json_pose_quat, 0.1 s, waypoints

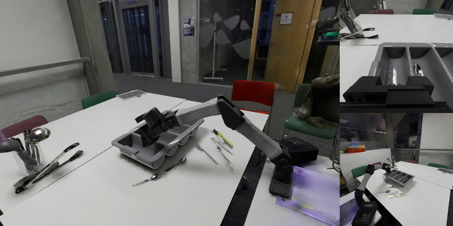R 611 179 104, 81 -1 -59, -1 -100 0, 20. Camera 14 753 646, 55 -73 -41, -81 -58 -5
{"arm": {"position": [0.611, 0.179, 0.104], "rotation": [0.003, 0.892, -0.004, 0.453], "gripper": 0.020}}

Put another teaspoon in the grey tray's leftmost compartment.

{"arm": {"position": [0.564, 0.168, 0.149], "rotation": [-0.017, 0.888, 0.048, 0.458]}}
